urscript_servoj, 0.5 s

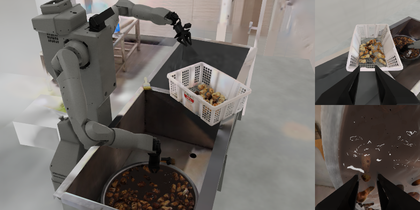R joints -49 -40 94 80 -110 -44 -40, 493 -180 -281, 1 0 -100, 28 -96 0, 39. L joints 68 104 -66 -116 80 35 24, 511 447 313, 66 -43 -61, -55 -84 -1, 39. Camera 968 -1457 1149, -28 78 -56, 94 34 0
servoj([-0.8582, -0.6990, 1.6420, 1.3976, -1.9189, -0.7605, -0.6930]) # right
rq_move(145) # right
servoj([1.1846, 1.8173, -1.1519, -2.0285, 1.4037, 0.6075, 0.4261]) # left
rq_move(145) # left

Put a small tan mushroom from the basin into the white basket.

servoj([-0.8596, -0.6927, 1.6419, 1.3888, -1.9249, -0.7653, -0.6891]) # right
rq_move(162) # right
rq_move(141) # left
